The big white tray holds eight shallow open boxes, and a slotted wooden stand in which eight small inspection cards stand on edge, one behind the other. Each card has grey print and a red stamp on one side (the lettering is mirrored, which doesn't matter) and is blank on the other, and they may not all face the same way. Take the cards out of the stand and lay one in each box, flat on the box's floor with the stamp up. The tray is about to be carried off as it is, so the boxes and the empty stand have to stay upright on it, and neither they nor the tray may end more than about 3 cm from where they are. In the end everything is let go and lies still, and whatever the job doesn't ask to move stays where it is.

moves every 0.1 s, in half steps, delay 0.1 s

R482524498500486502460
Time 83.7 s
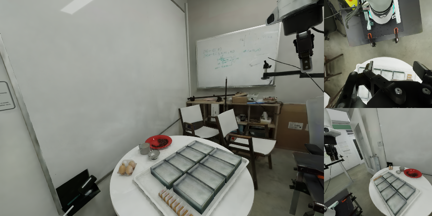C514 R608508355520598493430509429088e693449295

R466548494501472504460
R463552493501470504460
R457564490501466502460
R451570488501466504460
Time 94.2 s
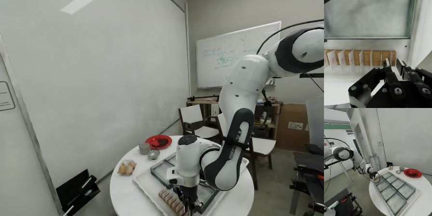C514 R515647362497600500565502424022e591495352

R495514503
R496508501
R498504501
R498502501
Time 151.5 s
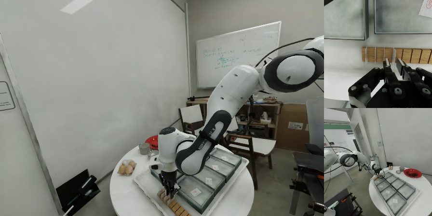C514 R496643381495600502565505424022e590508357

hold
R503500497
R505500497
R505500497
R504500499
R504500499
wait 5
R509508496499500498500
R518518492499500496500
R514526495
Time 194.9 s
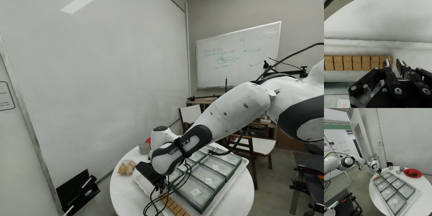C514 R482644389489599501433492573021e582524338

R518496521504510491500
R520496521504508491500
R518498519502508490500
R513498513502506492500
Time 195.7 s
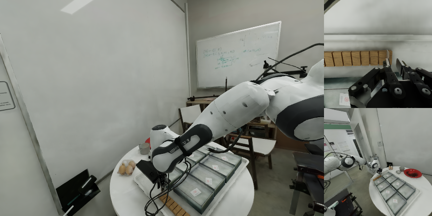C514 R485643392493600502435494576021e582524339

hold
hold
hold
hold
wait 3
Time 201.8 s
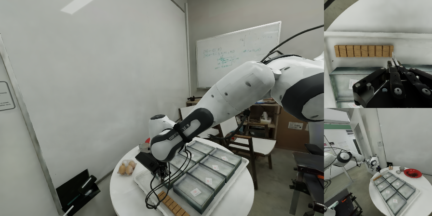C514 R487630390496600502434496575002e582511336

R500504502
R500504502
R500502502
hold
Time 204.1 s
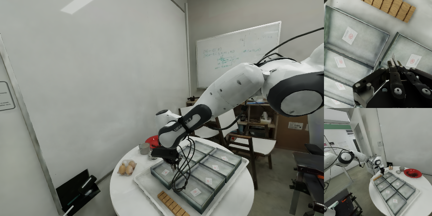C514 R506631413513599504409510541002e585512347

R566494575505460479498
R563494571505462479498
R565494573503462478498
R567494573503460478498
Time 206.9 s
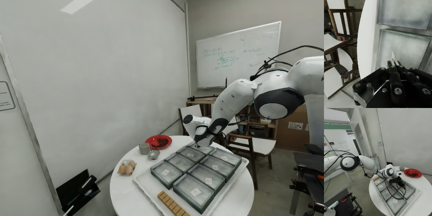C514 R567640481538581545447559439002e598523370

R496512509503488495498
R493502511503490497498
R493498513505490497498
R495496513505490497514
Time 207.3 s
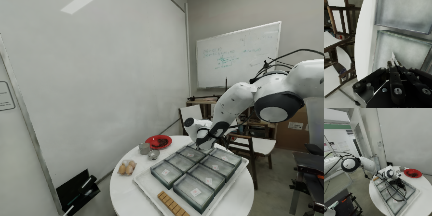C514 R567643481538580546449559438002e598525370

R497494514503490497512
R497494514505490497510
R497494514505492497500
R497494514505492497500
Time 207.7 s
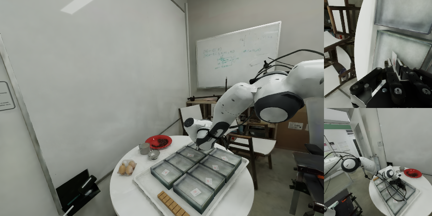C514 R567643481538580546450560438014e598526370

R498494510503494497500
R499496506
hold
hold
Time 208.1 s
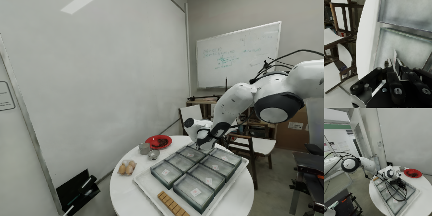C514 R567642483538579548452561437014e598526370

hold
hold
R486494482
R473486465
R450468451496500516500
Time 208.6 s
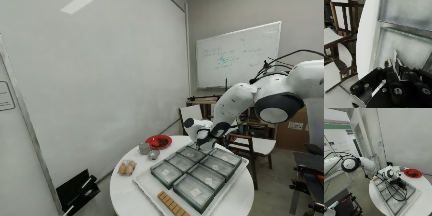C514 R566642482538579549453561437014e598525370

R434448441493504529500
R427444435488508534500
R427448427483512535500
R423456424483512535500
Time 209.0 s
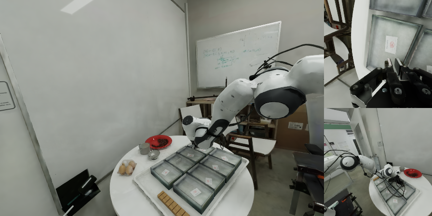C514 R555637479527582550449556435014e596521368

R446474432485512527500
R445484436485510527500
R439490436485512529500
R427490433484512533500
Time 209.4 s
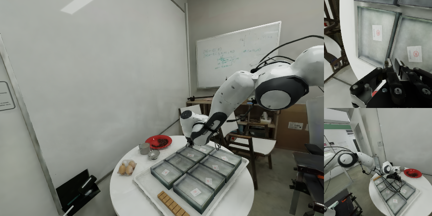C514 R544633473517587546441547434014e596514367

R442490441485510527500
R440490443485510527500
R431492443485510529500
R422494438482512533500
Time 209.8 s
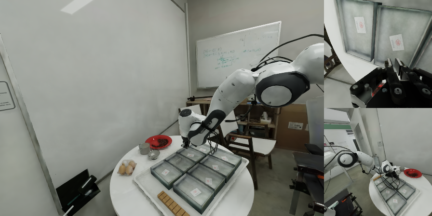C514 R533632468506590543436536433014e596513367

R436494448485510527500
R434498449485510527500
R433500451486510525500
R431504453486510525500
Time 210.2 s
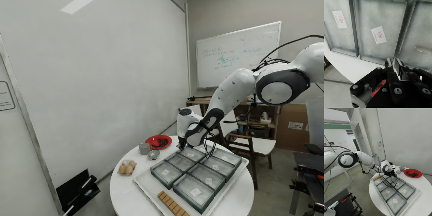C514 R523632462495592539431525432014e596513367

R436506456488510524500
R445508462489508520500
R454514467489508520500
R461518472489508520500
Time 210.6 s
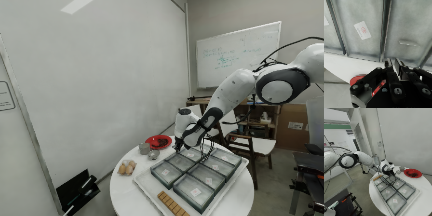C514 R515632458487593535429516432014e596514368

R467518476489508520500
R473516477490508518500
R473514475490506518500
R471514475491506519500
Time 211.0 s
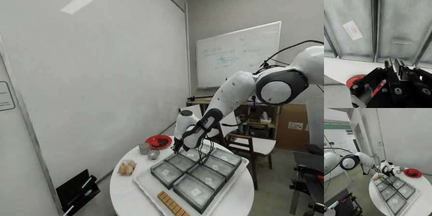C514 R512634457481592534426509433014e597516369

R472512473492504517500
R475512474491504512500
R481508477492504508500
R484506480492502506500
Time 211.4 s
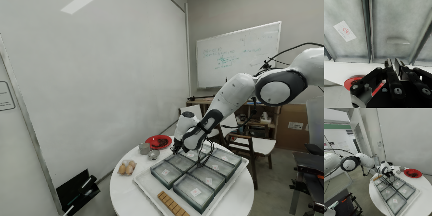C514 R509635455476591533425504434014e598517370

R486504482494502507500
R486504482495502505500
R488504481495502505500
R490504483495500503500
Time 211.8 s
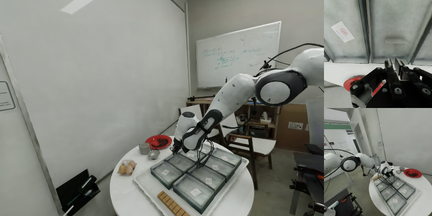C514 R509635455475591532424502435014e598517370

R493502488
R497500493
hold
hold
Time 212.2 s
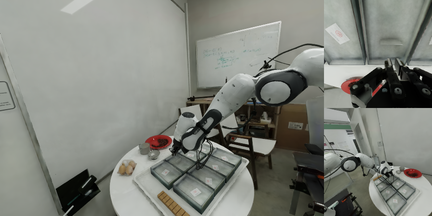C514 R507636453473592530424500435014e598517370

hold
R508516500
R516530500
R520536492
R524536485
R526526477
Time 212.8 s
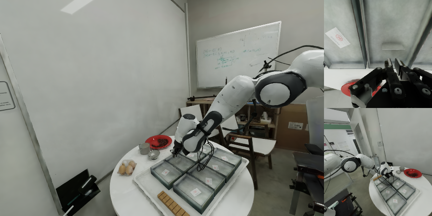C514 R509639453474592530424500435014e598519370

R527516472
R531506466
R532500462
R535492457
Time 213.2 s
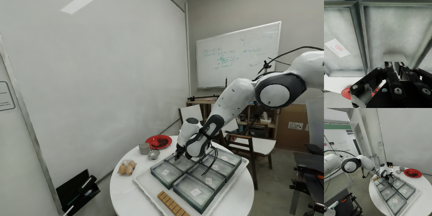C514 R512644450473591531425499434014e598519370

R535486455
R538482453
R537482455
R539464448
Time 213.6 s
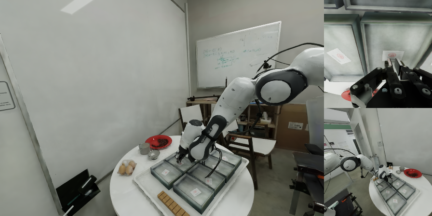C514 R515645446472591531425499434014e597516369

R539448439
R528408426
R520376414497504495500
R512348414497506495540
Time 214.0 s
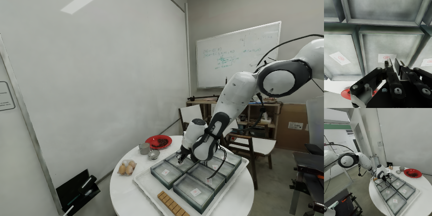C514 R516640440471591530426499433014e597508367

R518378432497506495540
R522376435497508493540
R529380447496508491540
R529372455496510491540
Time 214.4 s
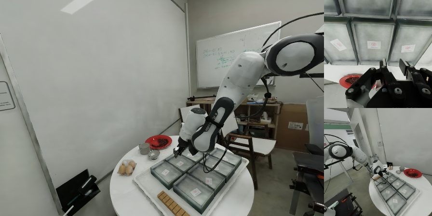C514 R512622432469590531427498432040e597492360

R529402464494510492540
R534436471494508492535
R538470478494508492526
R537492484496508493517
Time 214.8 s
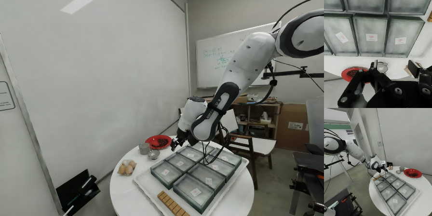C514 R511608428470590531427499432075e599482355

R532498485496508493508
R528496488497508495500
R521492489497506495500
R512488491
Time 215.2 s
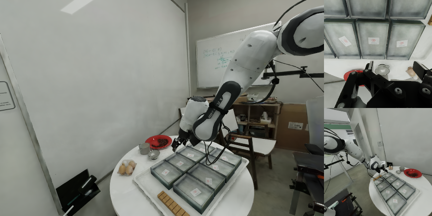C514 R514609428472591530425499434088e600480354

R508490494
R502494499
hold
R500504502
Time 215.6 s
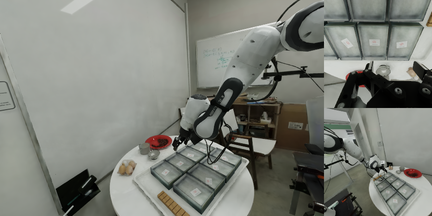C514 R516607426474592530424499435088e601478353

R497504503
R497504503
R495504503
R495504503
R497504503
R497504503
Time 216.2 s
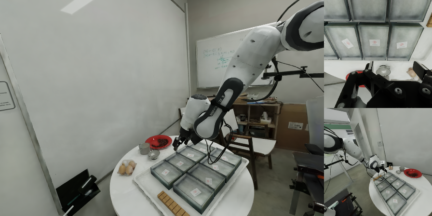C514 R516607426474592530424500435088e601478353

R497504503
R497504503
R497502503
R497502503
R497502505
R495502505
R495500505
R495500503
R497500503
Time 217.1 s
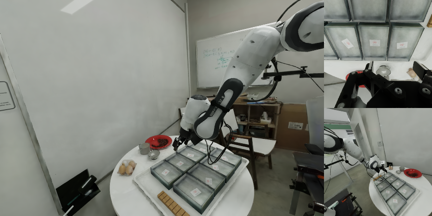C514 R516607426474592530424500435088e601478353

hold
hold
hold
hold
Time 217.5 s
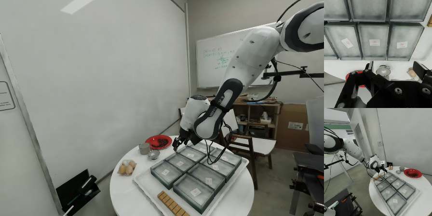C514 R516608426474592530424500435088e600478353

done
